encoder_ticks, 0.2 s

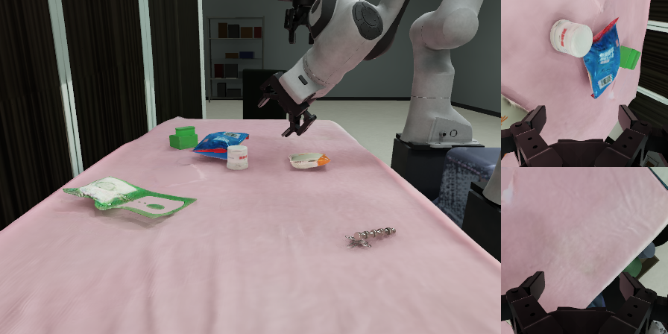R joints 4 -27 -17 -142 -9 116 -6, 394 -355 310, 0 -1 -100, -73 -68 0, 85. L joints -7 8 -13 -145 -126 151 -2, 480 40 120, 49 -60 -63, 64 -24 73, 85. Camera 470 911 266, 7 -95 -30, -100 -8 0
2088,1745,1856,433,1949,3371,1985,85,1972,2135,1905,401,615,3767,2021,85

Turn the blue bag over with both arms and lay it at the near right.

2088,1745,1856,433,1949,3371,1985,85,1924,2227,1913,506,443,3828,2228,85
